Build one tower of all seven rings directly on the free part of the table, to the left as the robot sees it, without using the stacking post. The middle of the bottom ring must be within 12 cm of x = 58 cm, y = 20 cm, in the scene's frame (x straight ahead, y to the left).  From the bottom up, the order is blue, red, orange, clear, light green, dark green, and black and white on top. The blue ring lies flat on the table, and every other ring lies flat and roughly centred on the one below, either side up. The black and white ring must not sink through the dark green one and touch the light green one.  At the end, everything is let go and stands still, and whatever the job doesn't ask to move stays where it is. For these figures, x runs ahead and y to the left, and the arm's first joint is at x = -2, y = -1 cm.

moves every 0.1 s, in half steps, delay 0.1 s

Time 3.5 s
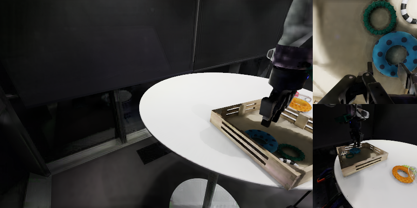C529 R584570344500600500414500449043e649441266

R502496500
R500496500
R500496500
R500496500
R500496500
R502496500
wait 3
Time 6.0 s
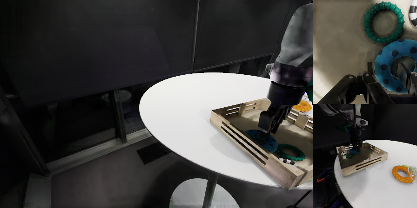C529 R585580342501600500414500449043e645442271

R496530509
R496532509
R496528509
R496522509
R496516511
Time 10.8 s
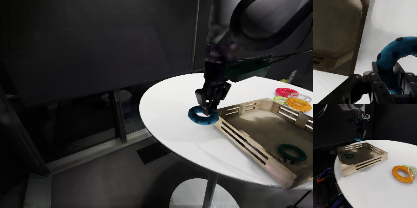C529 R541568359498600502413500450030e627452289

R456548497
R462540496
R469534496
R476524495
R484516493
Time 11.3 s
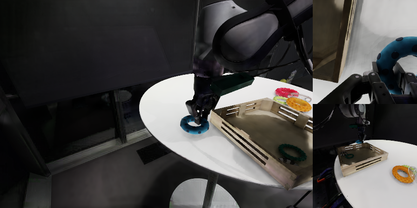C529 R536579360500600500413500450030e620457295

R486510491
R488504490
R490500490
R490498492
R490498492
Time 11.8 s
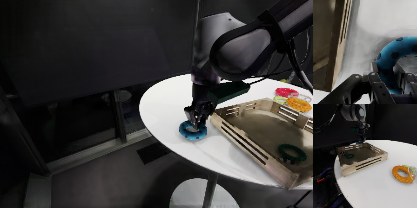C529 R536584360500600500413500450029e618460297

R492500491
R492496491
R492496489
R492496489
R492496489
R492496489
R492496489
R494496489
R494496491
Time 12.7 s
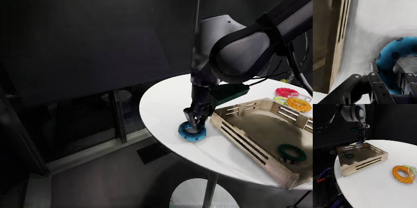C529 R535585360500600500413500450029e618460297

R496496491
R498496492
R499496494
R501496496
R501496496
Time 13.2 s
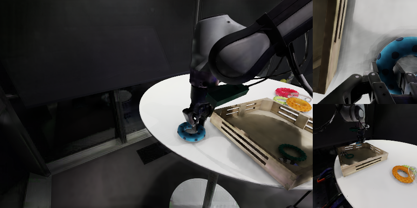C529 R534585359500600501414500450029e617460297

R502496498
R502496498
R502496498
R502498498
R502498498
R502498498
R502498498500500500514
R502498498500500500513
R502498498500500500513
R504498497500500500507
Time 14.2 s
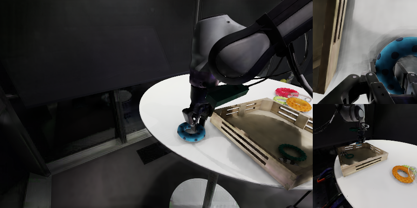C529 R534585359500600501414500450039e617460296

R504498499
R504496499
R504496499
R502496500
R502496500
R502496498
R502496498
R502476500
R502456500
R509420502
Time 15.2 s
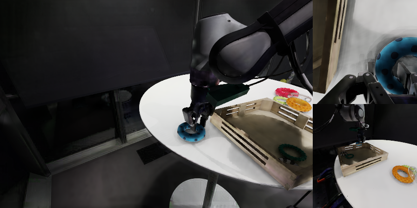C529 R534584359500600501413500450042e618459296

R517392505
R541402518
R562424532
R578454539
R589482543
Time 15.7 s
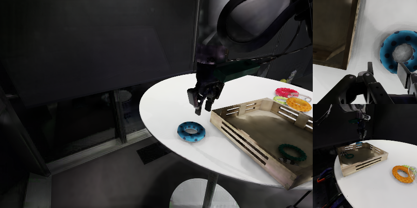C529 R539568362500600502412501452042e624453291

R592498542496494501500
R592504540496494501500
R563502528498494500500
R559500531500494502500
R560500533500494502500
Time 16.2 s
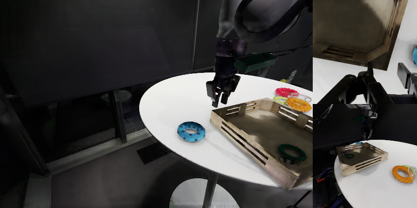C529 R555566369501600500412501452042e630451290

R572500540500494502500
R556500533500494502500
R559500537501494504500
R561500538501492504500
R572500544503492504500
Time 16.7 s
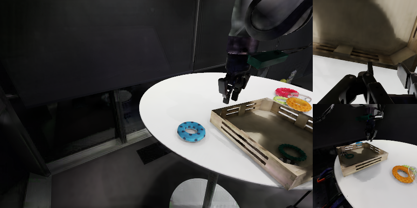C529 R568566375501600499412501453042e634449290

R554500536503492504500
R557500537503494504500
R559500539503494504500
R571500545503494504500
R555500538502494502500
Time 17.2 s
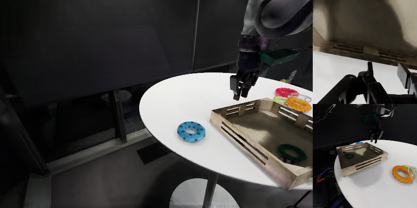C529 R580566381501600500412501452042e638449290

R557500539502492502500
R560500541502492502500
R571500547502492502500
R555500538501494504500
R559500539501494504500
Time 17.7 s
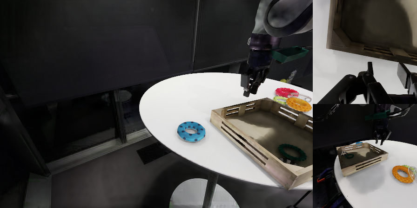C529 R593566388501600500412501452042e641448291

R562500542502494502500
R571498549502492502500
R553498540502492502500
R556498544502492502500
R559498549502492502500
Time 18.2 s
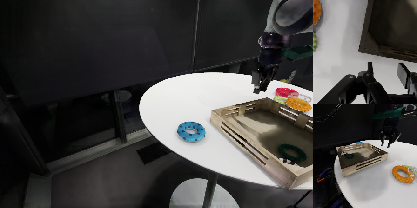C529 R606567393501600499412500452042e644448292

R569498557502494502500
R551498549502494502500
R556500552500494502500
R558504555500492502500
R570506561500492500500
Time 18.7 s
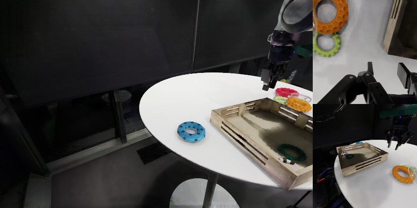C529 R618565398500600500412500453042e646449293

R554508554500492500500
R556510556498494500500
R559510557498494500500
R570510563498492500500
R554510554498492498500
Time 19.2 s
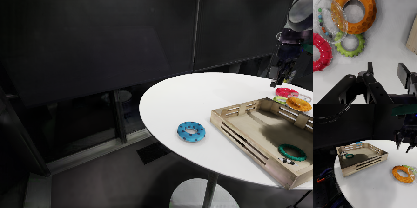C529 R630565405500600501412500453042e648450296

R558510555498492498500
R561512557498492498500
R572510563498492500500
R556512554496494501500
R561512557496494501500
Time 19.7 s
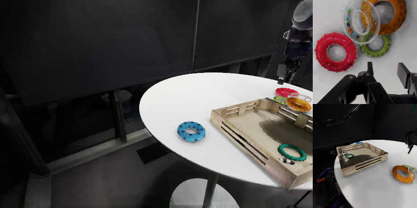C529 R643565411500600502412501452042e651452300

R564512560496494499500
R575512564498492498500
R556512556498492498500
R558516555498492500500
R554518552498492500500
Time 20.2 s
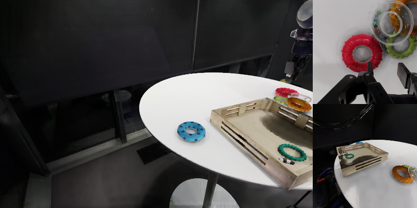C529 R655564418500600501412501452042e653455305

R554518552498492500500
R551518549496494501500
R542518544496494501500
R533522540496494501500
R524528536498492500500
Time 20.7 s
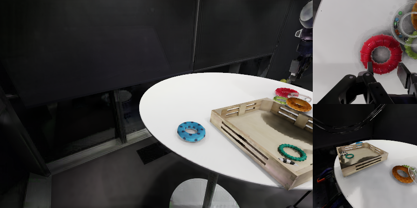C529 R664565422500600501412500453042e655458309

R519530533498492498500
R516530529498492498500
R516528529498492500500
R518528529498494500500
R518528529500494500500
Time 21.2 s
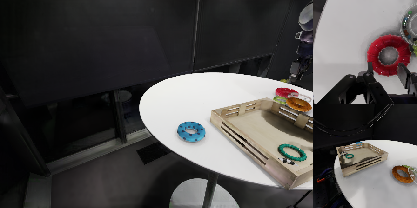C529 R667568424500600500412500452042e656460312

R514524526500494500500
R509520525500492500500
R505518525500492500500
R505516523500492500500
R505516523500494500500
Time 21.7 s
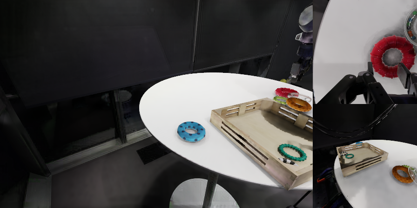C529 R668569425500600500412500452042e656461313

R504516522500494500500
R504516520
R503512514
R500506508
R498500502
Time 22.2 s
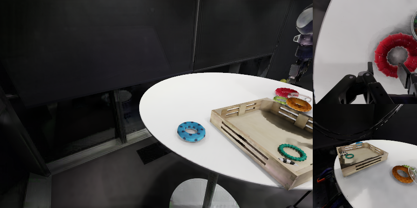C529 R670571428500600500413500450042e656463315

R496496499
R495494497
R497496495
R498496492
R501498494
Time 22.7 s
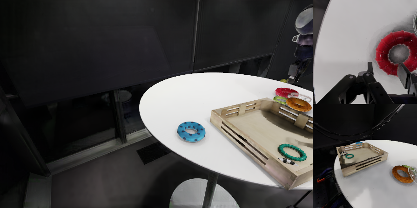C529 R669571428500600500414500450042e657464316

R501496494
R499496494
R499496494
R499496496
R499496496
R499498496
R499500496
R499500496
R499502496
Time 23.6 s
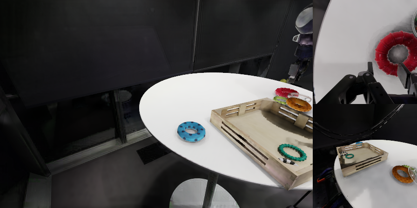C529 R669571428500600500414500450042e657463316

R499502496
hold
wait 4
R500518502
R500538500
R500552502
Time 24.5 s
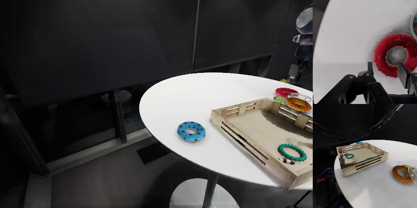C529 R669571427500600499414499450042e657463315

R499560506
R500558510
R501552514
R501538516
R501532516
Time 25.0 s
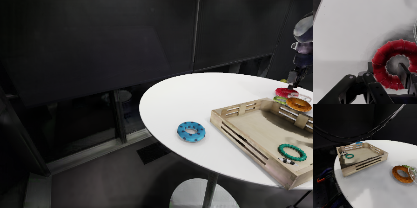C529 R669579425500600499414499449042e656464317

R501530516
R501530516
R501528516
R501530516
R503532516
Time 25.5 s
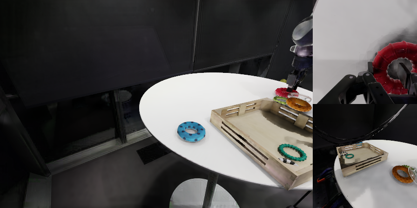C529 R668582425500600499414499450042e656465318

R503528516
R504522518
R502518518
R502514518
R502514518
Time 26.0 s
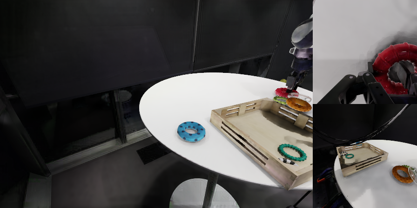C529 R668584425500600499414500450042e656466318

R504514518502500500460
R503512516502500500460
R503510514502500500461
R502506510500500500470
R502504508500500500471
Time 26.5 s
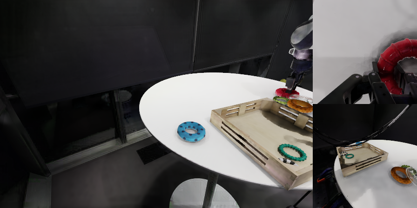C529 R669585426500600500413500450029e656467319

R501504506500500500471
R500504502
R500504500
R500504498
R500504498
R500504498
R500504498
R500504498
R500504498
R500504498
R500504498
R500504498
R500504498
R502486508
R504468518
R501426514
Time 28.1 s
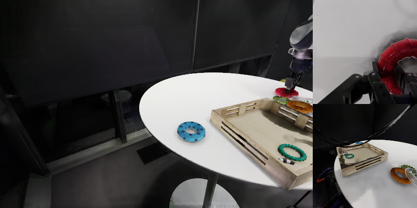C529 R669585428500600501413501450029e656467319

R497384505
R472380485
R450390463
R431408445
R418438431
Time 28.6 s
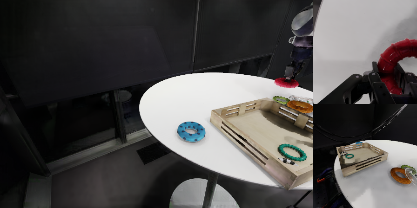C529 R665572431499600502414500449029e656465317

R414460422
R417474415497502495490
R442478426
R445478430
R443476432
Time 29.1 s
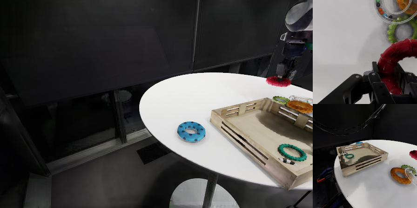C529 R649568424498600499414498449029e651459311

R434476428
R446476438
R444476436
R441476435
R435476432
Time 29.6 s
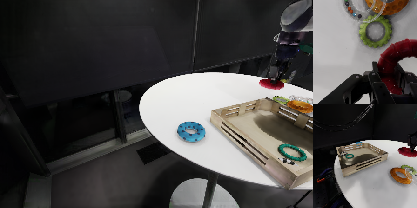C529 R636568416498600499414498449029e648456306

R449476439
R447476440
R444478438
R435478434
R451478441
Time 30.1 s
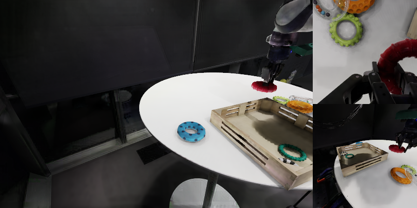C529 R623568409498600499414498449029e646453302

R449478441
R447478440
R438478435503502495490
R454478444503502495490
R451478443505502495490
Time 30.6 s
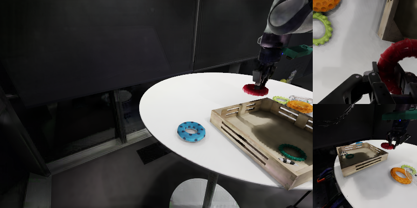C529 R609568402498600498414498449029e643452299

R449478443505502497490
R440478439505502497490
R454478446505502495490
R452478445505502495490
R450480445505502495490
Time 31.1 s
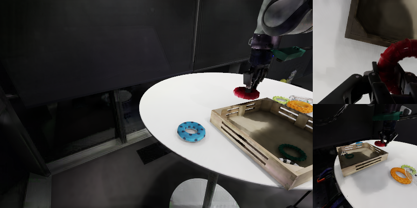C529 R596568394498600498414497449029e640451296

R441480441505502495490
R457480450505502495490
R455480448505504495490
R452480447505504497490
R444480444505504497490
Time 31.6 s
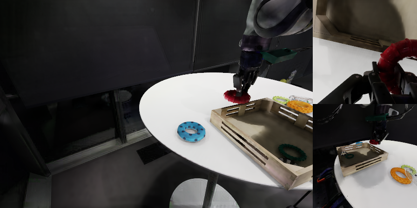C529 R582568387498600498414498449029e637450294

R457480452505502497490
R453480451505502495490
R451480451505502495490
R442482449507502494490
R457482458505502495490
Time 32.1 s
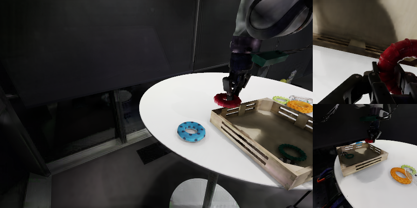C529 R570567379498600498414497449029e634450292

R451482459505502495490
R447482462505502495490
R437484460505502495490
R450486467505502495490
R446488466505502495490
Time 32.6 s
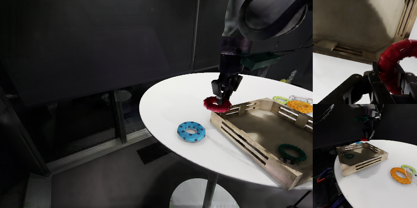C529 R557566371498600499414497449029e631451290

R444490467505504495490
R433490463505504495490
R447490470503502495490
R444496469503502493490
R447502470503502493490
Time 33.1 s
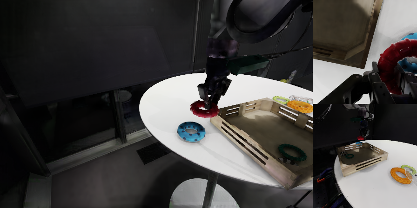C529 R544567364497600499414497449029e627452290

R447506470503502493490
R455506472503502493490
R474516483505502493490
R492520493505502493490
R502522502505504493490
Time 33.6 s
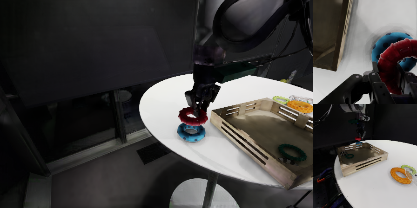C529 R534570358498600498414497449029e622455292

R505520505505504495490
R503514505505502495490
R503510505505502497490
R505508505507502496490
R505506505507502496490
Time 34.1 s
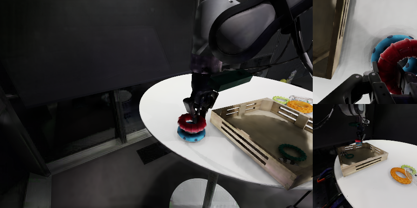C529 R534576358499600498414498449029e620457294

R507508503507502496490
R507502503505502497490
R509498502505502497490
R509492502505502497490
R509490502507502496490
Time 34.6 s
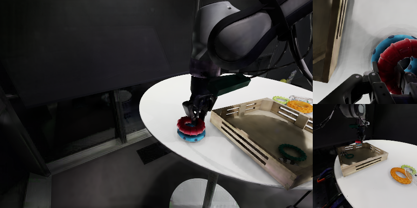C529 R533578358499600498414498449029e619458295

R509488502507502496490
R509488502507502496490
R510488500505500497490
R510488500
R510490498
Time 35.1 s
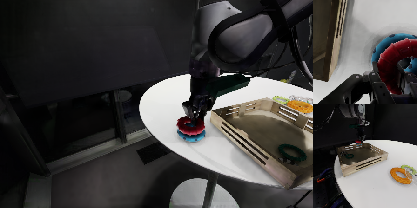C529 R533578359499600500414499450029e619458294

R510490498
R509494496
R509498494
R507500494
R503502495
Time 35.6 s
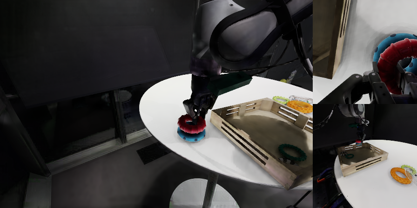C529 R534577359500600501414500450029e619457293

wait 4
R496504503
R495508505
R495510505
R495512505
R495512505
R495512505
R493512506500500500514
R493512506500500500514
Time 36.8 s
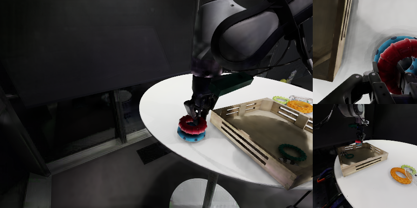C529 R535577358500600501414501450029e620457293

R493510506500500500514
R493508506500500500507
R493504508
R493502508
R493500506
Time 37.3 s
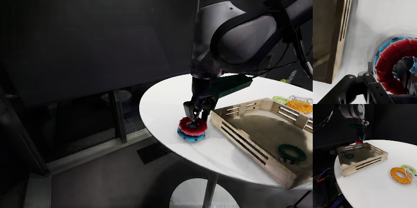C529 R535579358501600501414501449042e619457294

R496498503
hold
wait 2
R502480498
R502460498
R523434501500496498500
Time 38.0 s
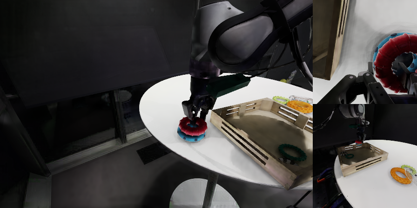C529 R533578360500600501414500449042e619458294

R547412500497492496500
R578424502497482495500
R601444506494470493500
R613470503494466493500
R619488502494462491500
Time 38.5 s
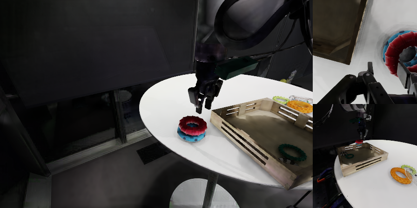C529 R540567363502600501417503444042e623454291

R620496498494460491500
R617494494494460491500
R617492494494460493500
R617488494494460493500
R615486494494460493500
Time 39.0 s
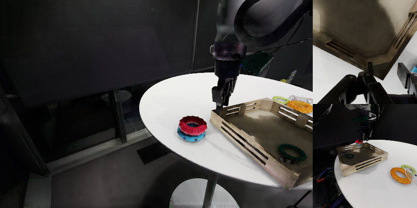C529 R558568367507600500431505428042e630451289

R616486496494460493500
R615486494494460493500
R613488495494460493500
R613488495494460493500
R613488495494460493500
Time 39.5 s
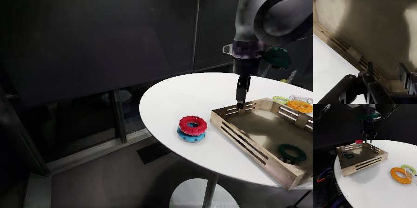C529 R577568370512599500449506414042e636448287

R611488493494460493500
R611488493496460493500
R611488495496460493500
R607488496497460495500
R605490496495460495500
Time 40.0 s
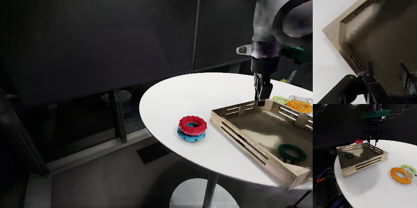C529 R595568373518598501469507405042e641446284

R606490498495458495500
R602492499497460496500
R600492502497460496500
R600492502497458496500
R598492500497460496500
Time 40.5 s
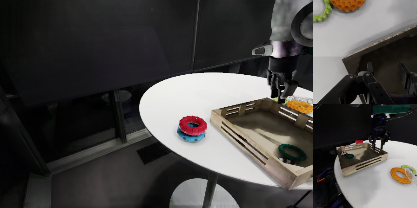C529 R614567376523597502490504401042e646444282

R598492500498458498495
R598492500498458498495
R596490500500460498500
R592492499500462498500
R584494499500464498500
